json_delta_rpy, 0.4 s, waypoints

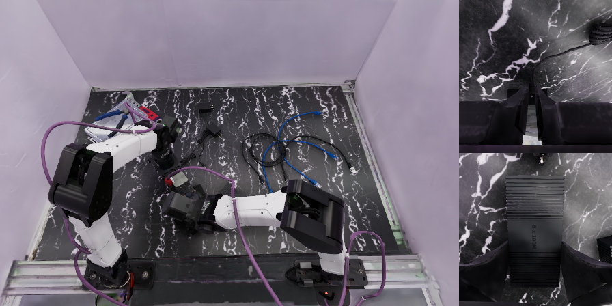R 178 104 22, 52 34 -78, 56 -83 1, 65. L 283 165 27, 1 1 -100, 55 -83 0, 7. Camera -117 -14 843, 53 -1 -84, -2 -100 0

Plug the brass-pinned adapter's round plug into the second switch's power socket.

{"right": {"position": {"x": -8.9, "y": -18.4, "z": -21.7}, "rotation": {"roll": -4.8, "pitch": 2.7, "yaw": 0.3}, "grip": 0.46}, "left": {"position": {"x": -2.2, "y": 1.5, "z": -1.4}, "rotation": {"roll": 0.3, "pitch": 0.9, "yaw": 0.1}, "grip": 0.00}}
